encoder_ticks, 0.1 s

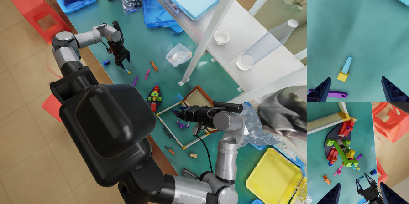R joints -59 -59 37 -102 -113 87 70, 295 -72 282, -32 52 -79, -87 16 46, 54. L joints -3 71 -13 -81 91 71 -16, 252 438 47, -3 -26 -97, 89 43 -14, 70. Camera 118 -109 1044, 13 19 -97, 81 -58 0
1375,1377,2467,887,767,3033,2850,54,2014,2854,1904,1131,3088,2860,1863,70

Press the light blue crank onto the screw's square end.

1375,1377,2467,887,767,3033,2850,54,1998,2860,1916,1153,3025,2881,1963,70
